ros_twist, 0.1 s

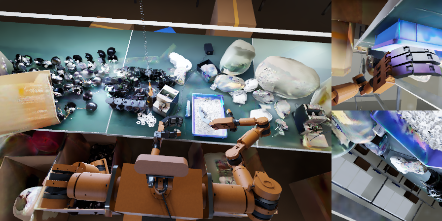R 632 -393 119, 97 -22 4, -20 -93 -31, 114, tips -130 -30 147, -227 -162 110, -205 -195 105, -175 -220 94. L 421 -88 144, -22 -96 15, 59 -26 -77, 111, tips -132 43 140, -203 167 113, -179 197 109, -150 222 99. Camera -100 -12 1269, 52 2 -86, 8 -100 2

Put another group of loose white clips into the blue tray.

right_twist: {linear: {x: 0.005, y: -0.007, z: -0.009}, angular: {x: 0.10, y: 0.01, z: 0.04}}
right_gripper: {position: 0.114}
right_thumb: {thumb_x: 0.000, thumb_y: 0.000, thumb_z: 0.000}
right_index: {index_x: 0.000, index_y: 0.000, index_z: 0.000}
right_middle: {middle_x: -0.009, middle_y: -0.006, middle_z: -0.007}
right_ring: {ring_x: 0.000, ring_y: 0.000, ring_z: 0.000}
left_twist: {linear: {x: 0.000, y: 0.000, z: 0.000}, angular: {x: 0.00, y: 0.00, z: 0.00}}
left_gripper: {position: 0.111}
left_thumb: {thumb_x: 0.000, thumb_y: 0.000, thumb_z: 0.000}
left_index: {index_x: 0.000, index_y: 0.000, index_z: 0.000}
left_middle: {middle_x: 0.000, middle_y: 0.000, middle_z: 0.000}
left_ring: {ring_x: 0.000, ring_y: 0.000, ring_z: 0.000}
